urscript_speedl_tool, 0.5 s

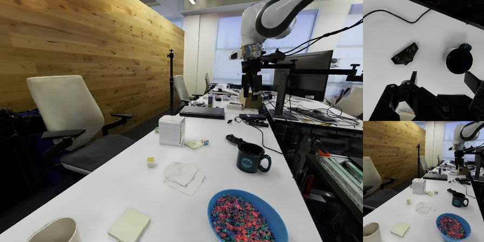R 305 126 655, 12 99 -2, -3 -2 -100, 87. Camera 401, 0 33 94, 100 -1 0

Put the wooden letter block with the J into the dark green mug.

speedl(in_tool([-0.196, -0.110, 0.154, 0.04, -0.10, -0.27]), a=5)
rq_move(1)
